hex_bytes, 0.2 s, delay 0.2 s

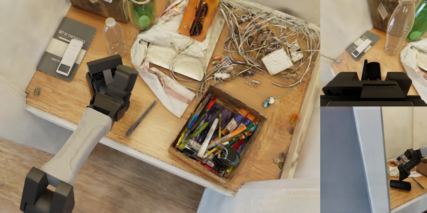R -172 942 304, -38 66 64, 92 18 36, 25. Camera 1007, 0 97 25, 100 0 0

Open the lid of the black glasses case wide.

8047CE80780B7FB7F9A82
